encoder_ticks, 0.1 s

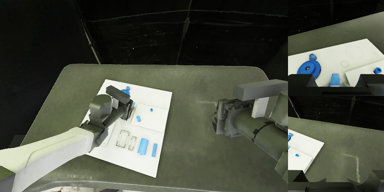R joints -3 67 53 -24 -9 -7, 332 -249 161, 78 11 -62, 15 -99 0, 48. L joints -19 111 51 31 12 7, 445 70 18, 75 -47 -47, -53 -85 -1, 29. Camera 189 -28 543, 51 5 -86, 1 -100 -5
2011,2814,2648,1772,1945,1963,48,1837,3308,2630,2398,2183,2129,29

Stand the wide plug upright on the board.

2011,2814,2648,1772,1945,1963,50,1844,3322,2611,2475,2194,2120,29
